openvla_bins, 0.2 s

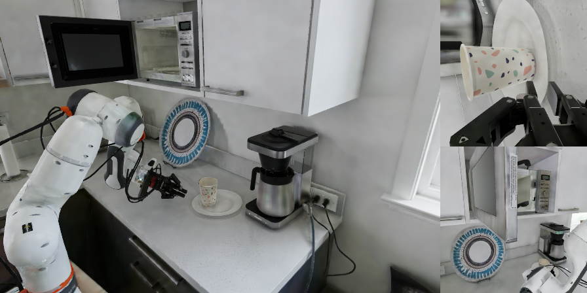R -166 211 1223, 91 41 7, -40 84 37, 16. Camera 684, -1 -93 -36

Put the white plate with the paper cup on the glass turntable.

129 133 130 129 127 129 46
